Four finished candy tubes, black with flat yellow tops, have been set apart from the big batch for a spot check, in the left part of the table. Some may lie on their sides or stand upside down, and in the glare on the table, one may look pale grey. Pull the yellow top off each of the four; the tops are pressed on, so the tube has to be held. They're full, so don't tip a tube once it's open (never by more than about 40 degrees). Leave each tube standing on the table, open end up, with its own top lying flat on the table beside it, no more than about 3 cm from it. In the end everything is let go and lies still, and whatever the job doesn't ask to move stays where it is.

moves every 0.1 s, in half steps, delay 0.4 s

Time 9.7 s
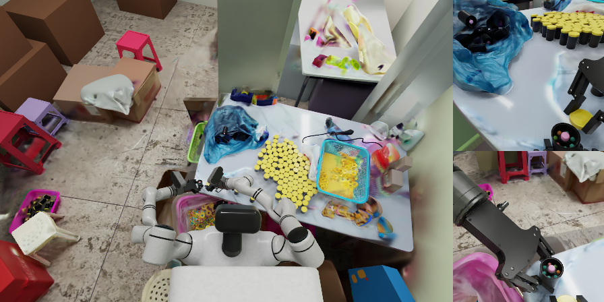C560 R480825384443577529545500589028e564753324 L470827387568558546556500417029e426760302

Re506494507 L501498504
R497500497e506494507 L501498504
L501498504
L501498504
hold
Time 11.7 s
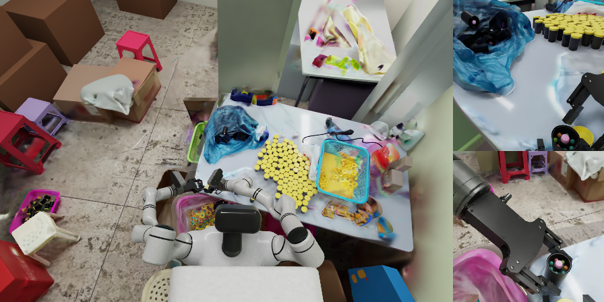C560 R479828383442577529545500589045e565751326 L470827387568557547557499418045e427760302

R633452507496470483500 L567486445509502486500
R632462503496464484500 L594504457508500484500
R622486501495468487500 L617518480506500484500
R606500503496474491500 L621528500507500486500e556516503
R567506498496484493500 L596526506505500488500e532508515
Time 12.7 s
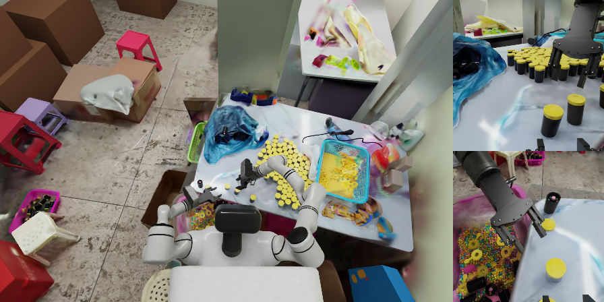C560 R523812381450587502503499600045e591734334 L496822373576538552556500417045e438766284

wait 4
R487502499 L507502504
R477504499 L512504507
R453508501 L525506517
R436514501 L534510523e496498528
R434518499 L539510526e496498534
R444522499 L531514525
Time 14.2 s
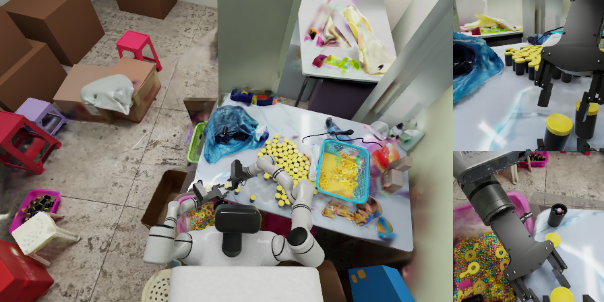C560 R510817381450586501502500600045e580736337 L507826380577538552556501417045e441766293

L495502503
L497500503
hold
hold
hold
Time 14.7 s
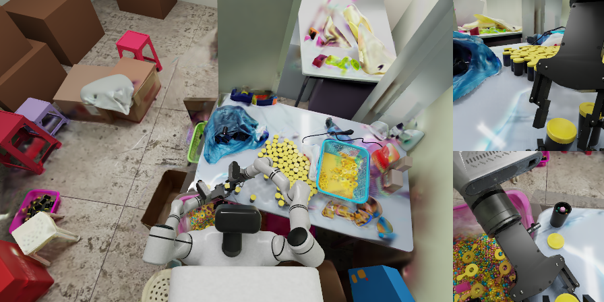C560 R508820381450586501502500600045e577737337 L510828381577537552556500417045e442766297

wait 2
R500500500500500500460 L500500500500500500460
R500500500500500500460 L500500500500500500460
R500500500500500500468 L500500500500500500468
R500500500500500500473 L500500498500500500472
R500500500500500500473 L500500498500500500472
R500500502500500500473 L501500498500500500472
R500494502
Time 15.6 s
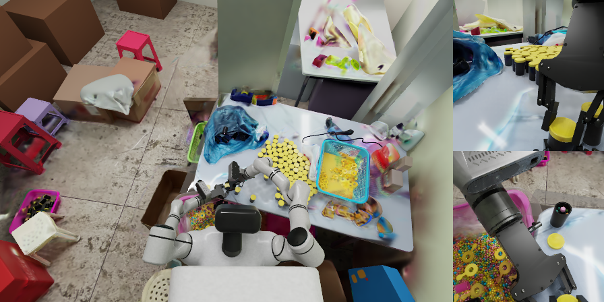C560 R508820381450586501502500600029e577737337 L510828382577537552556500417029e442766297

R502490501 L501498498
R500480502 L502496500
R500472500 L500498498
R496466501 L496500499e480496503
R494462499 L491506498e476494504
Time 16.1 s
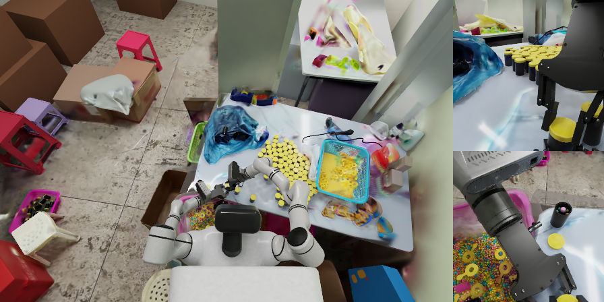C560 R508820381450587501501500600029e577737337 L510828382577537552556500417029e442766297

R488454503 L485510499
R486450503 L484516500498498507490
R483448504 L478526501496496507490
R479446505501500506490 L472532503496496509490
R491488504500502502490 L465508510
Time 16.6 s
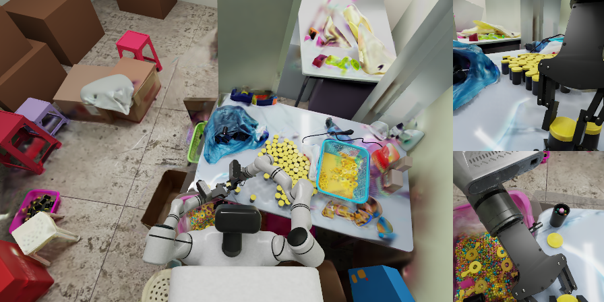C560 R510815380452588501502500600029e580734338 L513823382579534551555499416029e439765297

R499528504500504500490 L457492517
R497562503498506500490 L447496519e466486521
R496580499498506500490 L453496518e470486522
R497578495 L470502513
R494570493 L488504509
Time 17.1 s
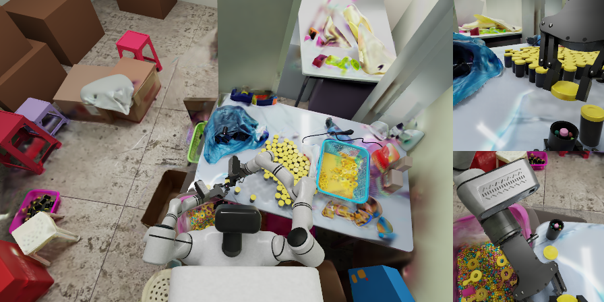C560 R507808382450587502503499600028e581732339 L507826382577538551555500417029e437764298

R495552495 L499506502
R490534494 L503506503
R491516498 L505502503
R493508498 L505498503
R494500499
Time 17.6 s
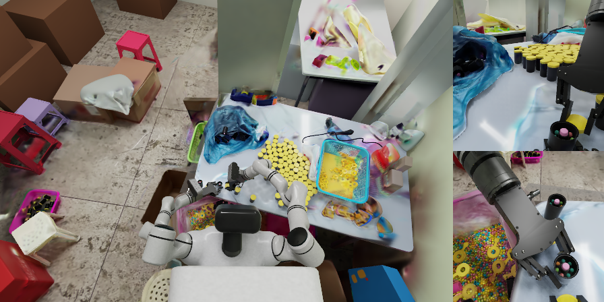C560 R508825383451587504506499600028e575739336 L499827385577538552556500417029e433762301

R494498499
R496498499
R496498499
R496498499
hold
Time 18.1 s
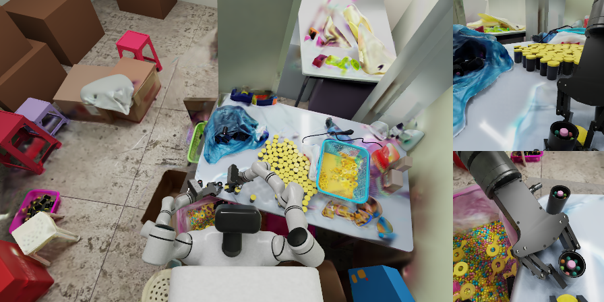C560 R507830382451587503506500600028e571740336 L499828385577538552556500417029e434762303

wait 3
R500500500500500500519 L500500500500500500518
R500500500500500500519 L500500500500500500518
R500500500500500500515 L500500500500500500515
hold
hold
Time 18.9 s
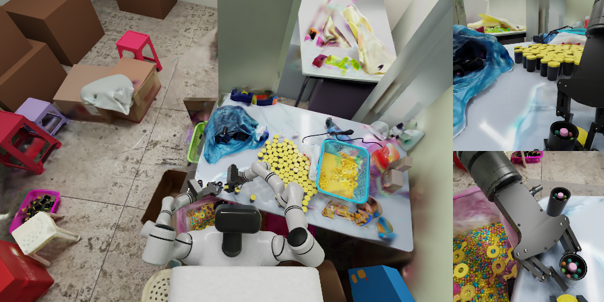C560 R507830382450587503506500600029e571740336 L499828385577538552556500417029e434762303

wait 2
R504490499 L498492499
R506480501 L495482497
R525460500 L491470488499504504500
R537440499501498498500 L488458484498506509500
R558424500501492498500 L500460482498514517500
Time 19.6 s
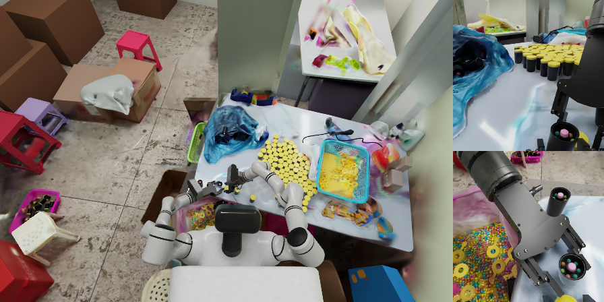C560 R506829382450586503506500600045e572740336 L499827385577537552556500417045e433762302

R573416497501488498500 L513468476495520524500
R588428497501486498500 L527478475495530530500
R597448493500482498500 L533490474493538532500
R597490491500484498500 L534506477495540530500
R591522492500486498500 L536520477494540528500
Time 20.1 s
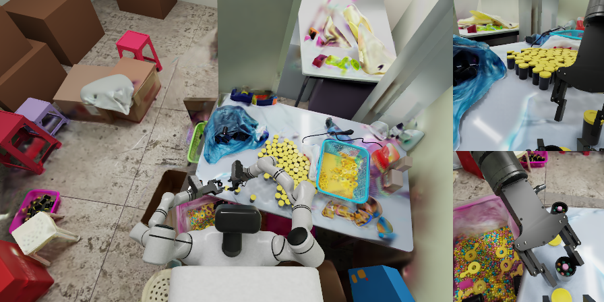C560 R513814381449586501502500600045e583736336 L501817382578543545551499414045e424758301

R568536492498492499500 L528524481495530520500
R542532496498496499500 L520518489497520511500
R517518496 L510514489497510505500
R505506495 L505506495
L499504496
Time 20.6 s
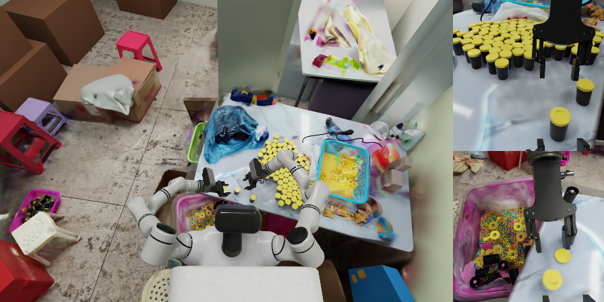C560 R533808379450587494486499599045e593730335 L510817375575563519524500403045e419747319

hold
hold
hold
hold
hold
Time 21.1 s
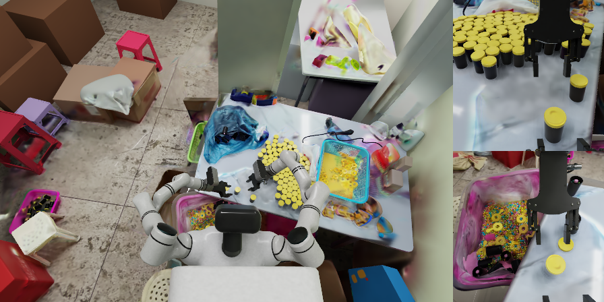C560 R538812378451587492484500599045e593731335 L513820374574566512516500401045e424746324

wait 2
R489502498 L504504501500500498500
R479504497 L511506503501500496500
R453508495 L530512505502498489500
R437512493 L542516504502498483500
R434516491 L546520501498500484500
R445522493 L546522501497500486500
R464524496 L542518502500500492500
R479526497 L534516498
R492520500 L521510501
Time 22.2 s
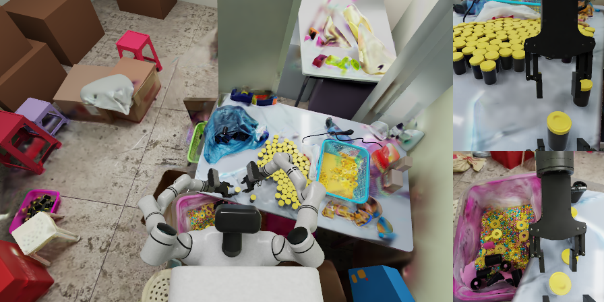C560 R529814377451587492485500599045e590733335 L517823375578561513515501401045e430750323

R494512499 L513504503
R497504503 L509500502
R497500503 L506498501
L504498501
L504498501
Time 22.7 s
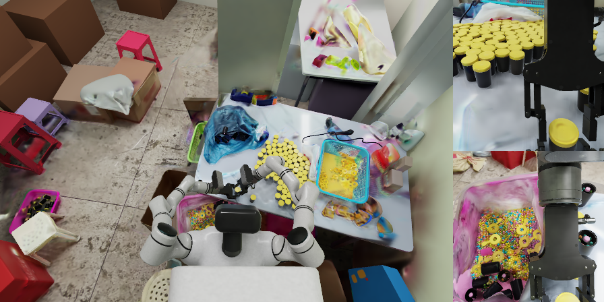C560 R523820375451587492484500599045e585736335 L524828376581558513515500401045e440753324

L504498501
L502498501
hold
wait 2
R500500500500500500460 L500498500500500500460
R500500500500500500460 L500498500500500500460
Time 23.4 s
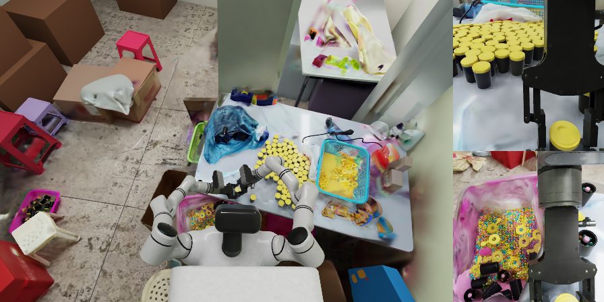C560 R522820376451587492484500599045e584736336 L524828376581557513515500401045e441753324

R500500500500500500468 L498500500500500500468
R500500502500500500473 L500502498500500500472
R500500502500500500473 L500502498500500500472
R500500502500500500473 L500500498500500500472
R500496502
R500490502
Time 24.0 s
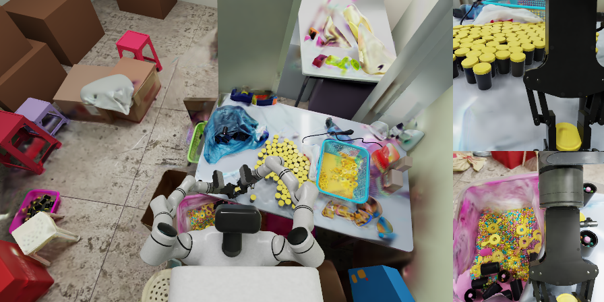C560 R522820375451587492484500599029e584736336 L525828376581557513516500401029e441753324

R500478502 L500496498
R499468502 L498496499
R496464501 L494500499
R494460501 L491506498
R490452500 L487512499
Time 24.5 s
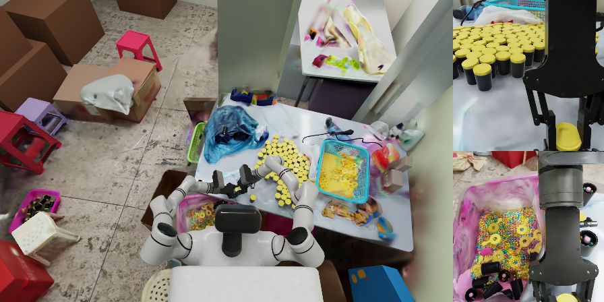C560 R523819375452587492484501599029e584736336 L525827376581556513516500401029e440753324

R496456501 L493502504
R505466503500504500490 L497496513500496500490
R506470509500508500490 L498496519500492500490
R519502526500522500490 L495492548500480500490
R528530540498536500490 L491492572500470502490
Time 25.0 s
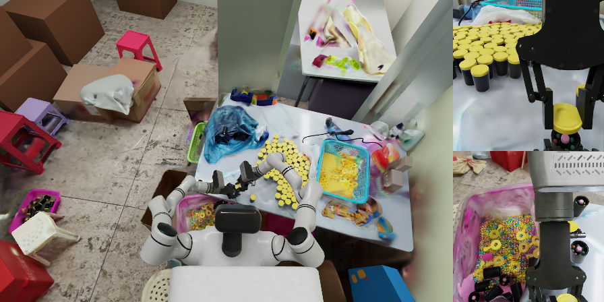C560 R522810376451587492484500599028e588733336 L525827375581557512515500401029e439753324

R536556545498540500490 L486492579502468501490
R529566542498540500490 L490494577504470499490
R518572524498526500490 L494500551502480500490
R508576506500510500490 L502506524501490498490
R499564496 L503508512
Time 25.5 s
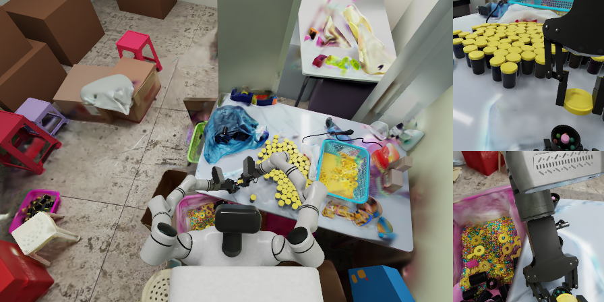C560 R526810383450587503504499600028e591733335 L523826385578558524530499405029e439753324

R496552491 L505510503
R494530493 L507504502
R493512496 L505502503
R494502499
R495500497 Le495494505
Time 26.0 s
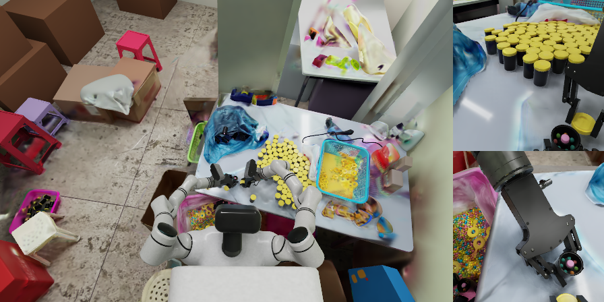C560 R530827389452587511521499598028e588739332 L521828394574558534541501409029e442753324

R495498497 Le493494506
R495500497 L495500503
R497500497 L495500503
R497500497 L497500503
hold
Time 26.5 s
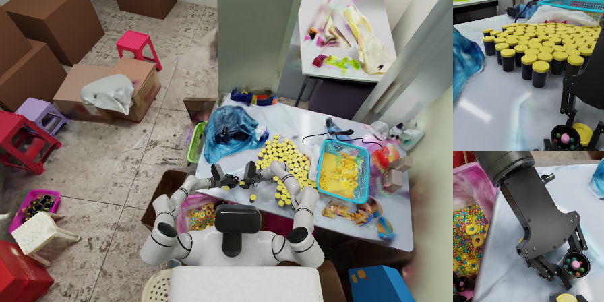C560 R530830389452587511521499598028e585741332 L523828394575557534541500409029e443753325

hold
hold
hold
R500500500498500500519 L500500500500500500518
R500500500498500500519 L500500500500500500518
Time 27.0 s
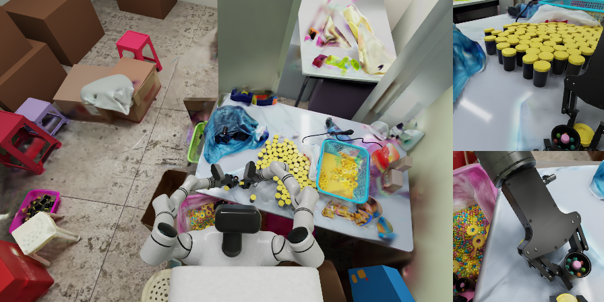C560 R530830388451587511521499598028e585741332 L522828394575557534542500409029e443753325

R499498502500500500515 L500500500500500500515
hold
hold
hold
hold
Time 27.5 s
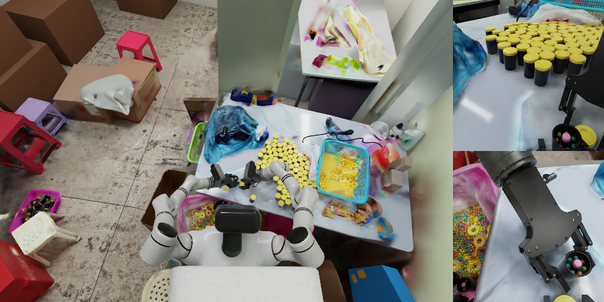C560 R530830388451587510521500598044e585740332 L522828394574557535542500409044e443753325

R502492500 L497492497
R506482499 L490486494
R522462490500498500500 L480468486500502502500
R537448485500496498500 L475450475500504502500
R560440469501490498500 L490438457503514503500
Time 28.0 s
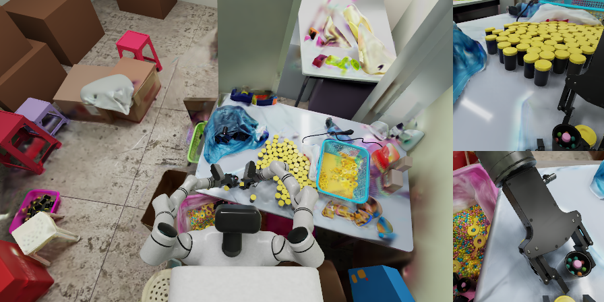C560 R529829388451587510521500598045e586740332 L522828394575557534542500409046e441752325

R575438453501484498500 L507438443501522506500
R593452441500480498500 L526464428503530503500
R598462435500478498500 L533490422504532501500
R591484435498482499500 L537530415498528500500
R582500441498482500500 L538554421498528499500
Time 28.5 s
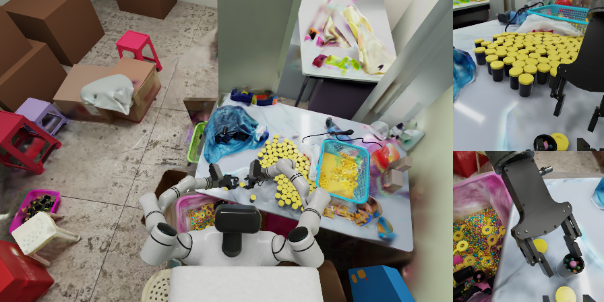C560 R534818384450586508515500599045e595737330 L521818387576557530538498407046e429748324

R556508458498488500500 L528552444497518497500e544542477
R535510475 L525536465497508495500e537532481
R514504490 L512520483
R507502496 L509504494
L504496501
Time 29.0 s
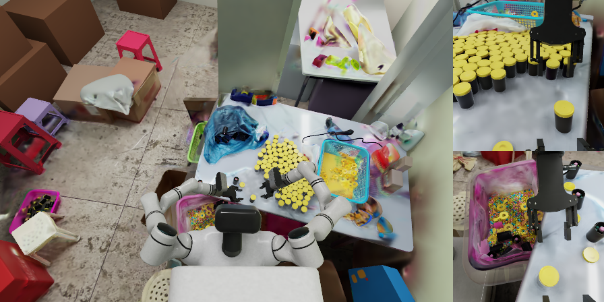C560 R557811368450587498494499600045e611732320 L529820367581558509510501400046e430749324

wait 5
R489502498 L508500500
R477504499 L517500502
R452510497 L536504504
R435514495 L550504502
R433518496 L554506501
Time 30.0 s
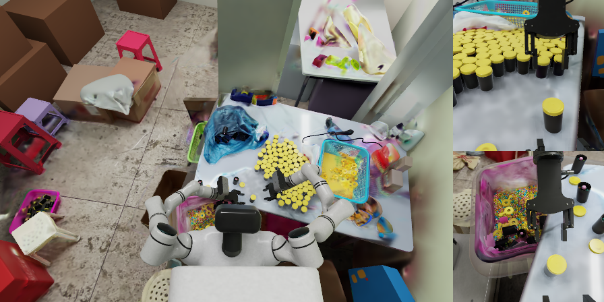C560 R560812366450587497494500600045e613732318 L531824364582557506507500400046e434752322

R444524497 L549514500
R463526499 L539516501
R477526499 L533516498
R492520500 L520514497
R494512499 L513508495
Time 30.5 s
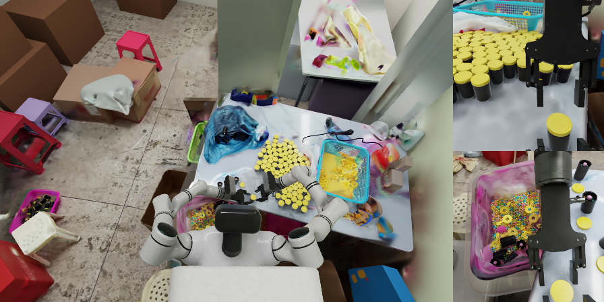C560 R548816365450587497495500600045e609736319 L540825365582557506507500400046e442753325

R496506501 L505502497
R496504499
hold
hold
hold
